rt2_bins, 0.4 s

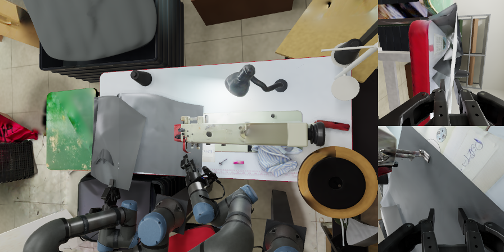R 278 198 30, 53 49 -70, -50 -48 -72, 40. L 105 566 47, 96 15 -22, 22 5 97, 17. Camera 464 -140 1218, -3 29 -96, 13 -95 -29

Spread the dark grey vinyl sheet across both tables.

0 128 128 128 128 128 128 139 127 143 163 36 120 156 255
